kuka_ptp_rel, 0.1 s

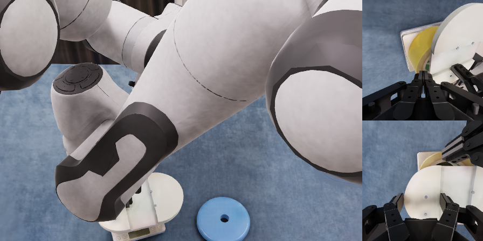R joints 22 11 27 -141 -10 150 -3, 310 118 89, 0 -1 -100, 26 -97 1, 60. L joints -8 26 -18 -117 14 102 1, 396 92 89, -49 37 -79, -87 -23 44, 1. Camera -136 -17 835, 66 0 -75, 0 -100 0

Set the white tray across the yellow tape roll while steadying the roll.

R: PTP_REL {A1 0.00, A2 -0.01, A3 0.02, A4 -0.01, A5 0.06, A6 -0.05, A7 -0.05}
R: GRIP(69.3)
L: GRIP(0.2)
